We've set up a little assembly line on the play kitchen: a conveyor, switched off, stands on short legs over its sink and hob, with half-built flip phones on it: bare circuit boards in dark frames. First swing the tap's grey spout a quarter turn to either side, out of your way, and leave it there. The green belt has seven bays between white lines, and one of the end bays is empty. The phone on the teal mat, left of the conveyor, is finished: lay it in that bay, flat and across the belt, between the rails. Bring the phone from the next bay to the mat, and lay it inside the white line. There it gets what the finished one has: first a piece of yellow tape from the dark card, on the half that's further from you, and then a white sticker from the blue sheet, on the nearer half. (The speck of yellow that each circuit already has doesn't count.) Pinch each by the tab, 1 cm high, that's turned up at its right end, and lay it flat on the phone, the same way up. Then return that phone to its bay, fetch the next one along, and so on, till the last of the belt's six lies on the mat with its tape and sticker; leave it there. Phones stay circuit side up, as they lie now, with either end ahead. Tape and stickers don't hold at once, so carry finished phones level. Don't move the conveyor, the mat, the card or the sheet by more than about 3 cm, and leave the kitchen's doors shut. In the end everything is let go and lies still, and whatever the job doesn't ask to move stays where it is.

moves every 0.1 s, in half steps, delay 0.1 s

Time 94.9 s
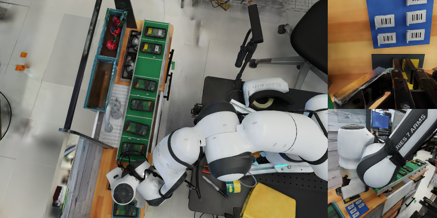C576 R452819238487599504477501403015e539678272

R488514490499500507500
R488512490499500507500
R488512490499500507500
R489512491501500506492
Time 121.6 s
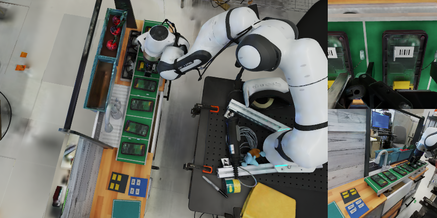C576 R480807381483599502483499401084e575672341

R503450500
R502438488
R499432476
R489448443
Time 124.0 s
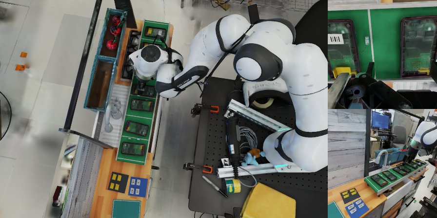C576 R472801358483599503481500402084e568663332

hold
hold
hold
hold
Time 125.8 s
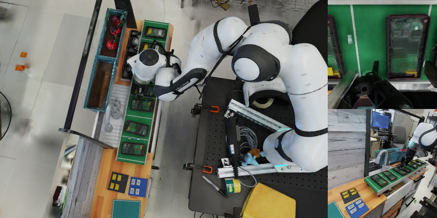C576 R470803352483599500485497401071e567665332

R507496491
R507496495
R506494499
R504494501
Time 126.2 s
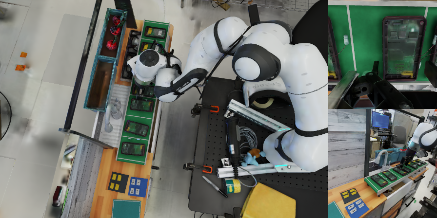C576 R471803351483599498486496401071e567665333

R503494500
R501496498
R501496498
R500496500
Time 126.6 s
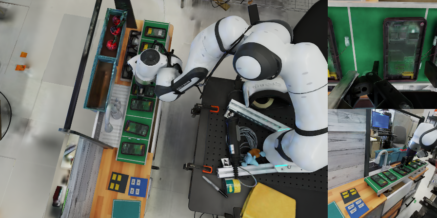C576 R471803351483598498486495401071e568665333

R500496500
hold
hold
hold
R503502500
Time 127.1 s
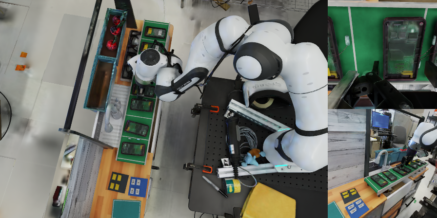C576 R471803351483598498487496401071e568664333

R503504500
R504510501
R507514501
R509518502
R509520502
R506522502
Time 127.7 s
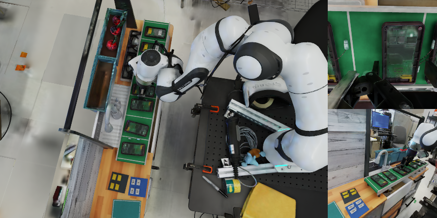C576 R473804350483599498487495401071e568664333

R506524502
R503522502
R499520502
R496518502
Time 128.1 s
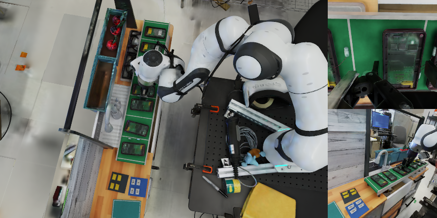C576 R475805350484599497486495401071e568664333

R493516502
R492514504
R492514504
R492514504
R493514505
R494512508
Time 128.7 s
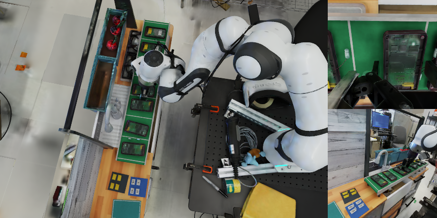C576 R475806350483599498486495401071e568665333

R493510512
R492504517
R491502521
R492500522
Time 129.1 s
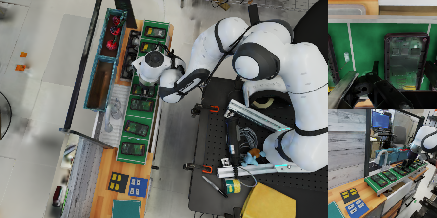C576 R475807351483599498486495401071e568665334

R495500522
R499500520503498500500
R501498521506498499500
R504498521508498499500
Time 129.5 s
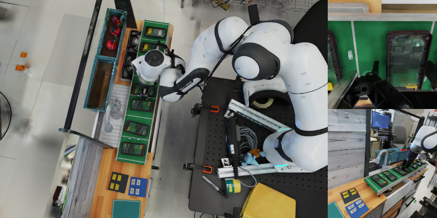C576 R475807352483598498485496401071e568666334

R502496520508498499500
R500496516508498499500
R500492513507498498500
R500490510
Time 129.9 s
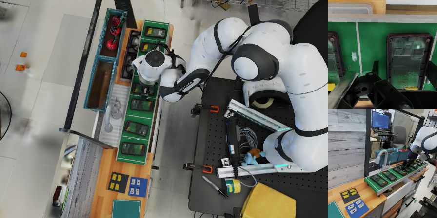C576 R475808353482598500486497401071e568666333

R498490512
R500490510
R501492508
R503494505
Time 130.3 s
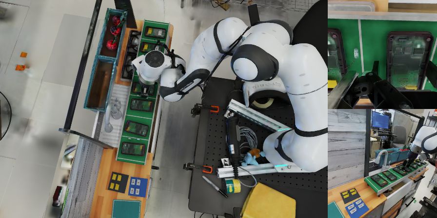C576 R475807354482598501487499401071e567666333

R504496501
R506498499
R504500498
R504502498
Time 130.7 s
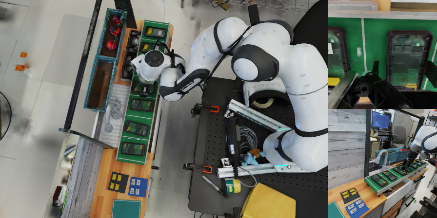C576 R475806355483598502487500401071e567665333

R504502498
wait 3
R500502497
R498504499
R498506499
R497506498
R496506499
R496506499
R496506499499500502490
R496504499499500502490
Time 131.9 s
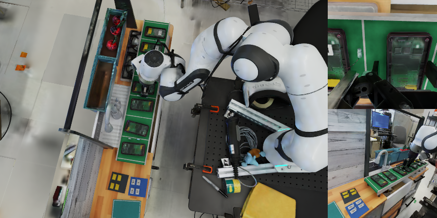C576 R475807355484599502487500401070e567665333

R496504499499500502484
R496504499499500502493
R496504499499500502460
R496504499499500502460
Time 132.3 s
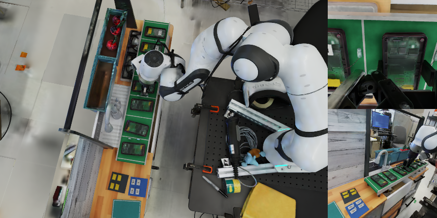C576 R475806355484599502487500401059e567665333

R496498499499500502460
R496494499499500502460
R496480499
R496466499
R495448491
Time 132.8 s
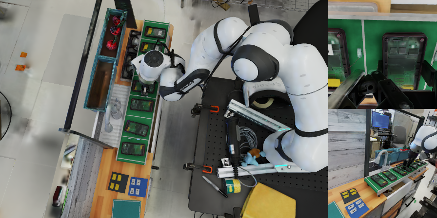C576 R475806355484599502487500401059e567664332

R497432482
R499430453
R502432427
R503446387
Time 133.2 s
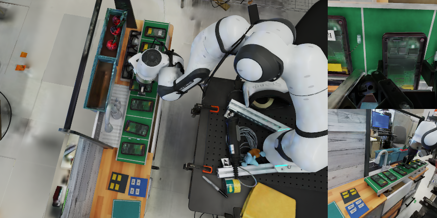C576 R472799353482598503487501401059e568661330

R500460359497498498490
R494472334
R490478323
R489482322502496501490
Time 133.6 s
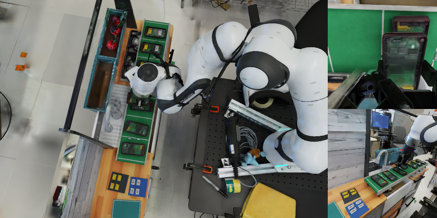C576 R470795332484599501487499401059e565654323

R488484326
R487484331
R486484335
R485484337502496504490
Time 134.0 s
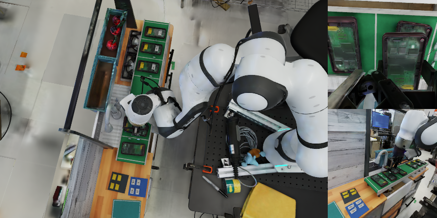C576 R467795303485599501489500401059e558651310

R483486335
R483486335
R480488336
R477490340500498503490
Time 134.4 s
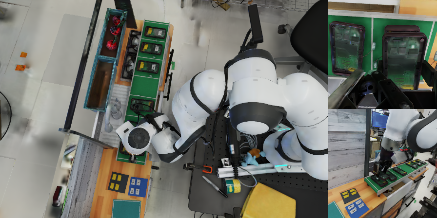C576 R464795275484599501490499400059e552650297

R471492344
R469504353502496501490
R467516356
R468534361
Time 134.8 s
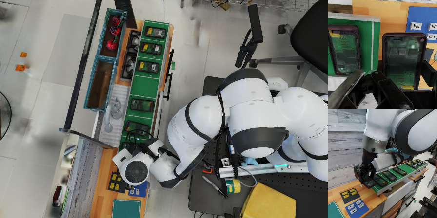C576 R462792250484599501492500400059e549651284

R467548366
R466560373
R465564377499500502490
R463568389
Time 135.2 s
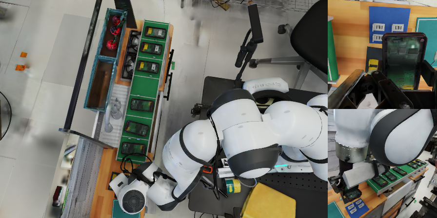C576 R460797229484599502493500400059e545657273

R466568398
R467568420
R472568436
R474566462499500502490
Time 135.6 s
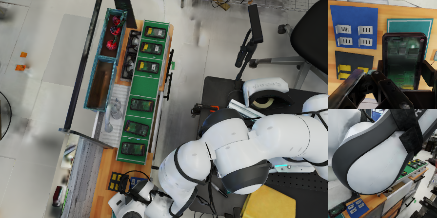C576 R458806214483599502494501400059e542668264

R478564477
R480558489
R482550493
R485542493
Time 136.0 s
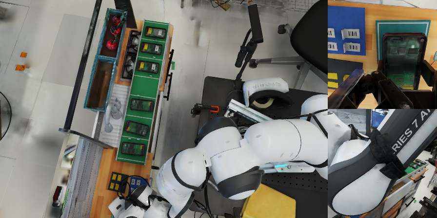C576 R457814211483599502493501400059e541676261

R487536494
R488530493
R488526493
R489520491
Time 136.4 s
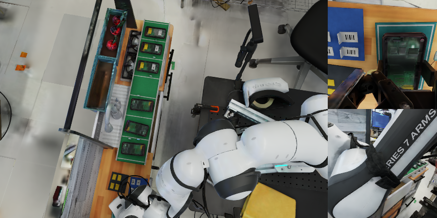C576 R456818211484599502493501400059e540680260

R489516491
R489512491
R488510493
R488510493
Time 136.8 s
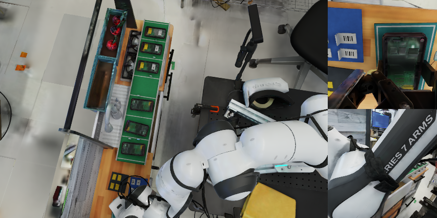C576 R456819211484599502493501400059e540682260

R489510494
R492510494
R494508495
R495504496
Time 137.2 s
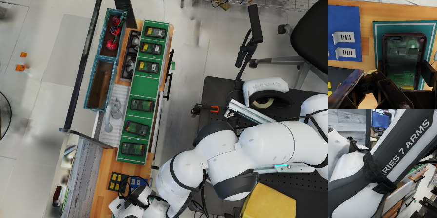C576 R455820210483599502493501400059e540683259

hold
hold
hold
hold
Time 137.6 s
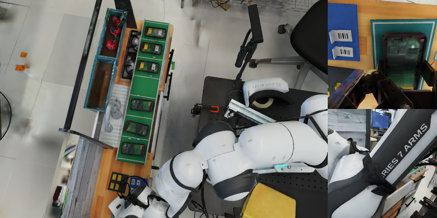C576 R455821210482598501493500400059e540683259

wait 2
R504498501
R504498501
R507498501
R507498501
R507498501
R507498501
R507498501
R507498501
R507498501
R507498501
R507498501
R507498501
R507498501
R507498501
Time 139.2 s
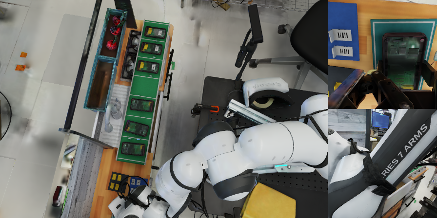C576 R454821210482598501494500400059e540683259

R506498502
R506498502
R503498502
hold
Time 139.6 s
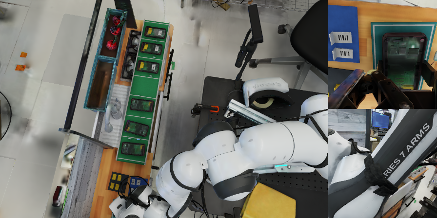C576 R456821210483598501494500400059e540683259

R498498503
R496496502
R495496503
R496496502
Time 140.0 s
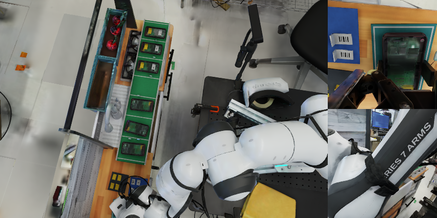C576 R456821210483599501494500400059e540683259

R496498502
R496498502
R497498500
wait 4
R500500500500498500529
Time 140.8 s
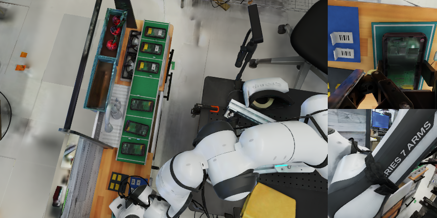C576 R455820210483598501494500400059e540682259

R500500500500498500529
R500500500500498500529
R500500500500498500520
R500496500500498500508
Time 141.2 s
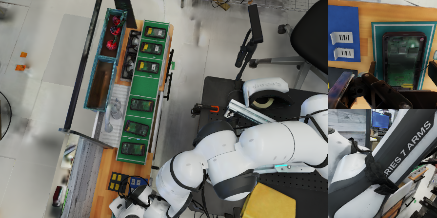C576 R455820210483598501494500400083e540682259

R500492500
R500478500
R502464501
R502454510500500497495
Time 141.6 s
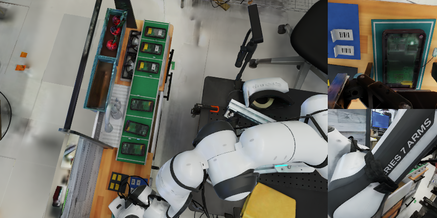C576 R455819210482598501494500400087e540681260

R502448520500502497495
R497458549498506496478
R492468573498512496483
R486486604497516495460
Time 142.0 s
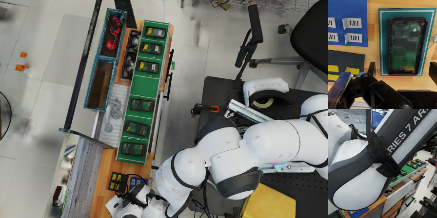C576 R452812214481598502492501400073e541676262

R481498623497520495475
R477508628497520495460
R475512621497518495475
R480518599495512496475
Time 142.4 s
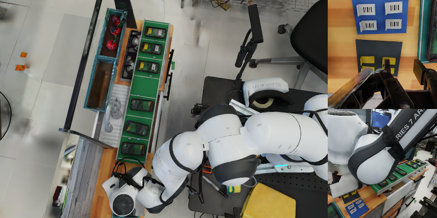C576 R448811233482598505482502402034e540674270

R480524579495508496488
R486530553495504496493
R487536536494500498500
R486534517494500498500
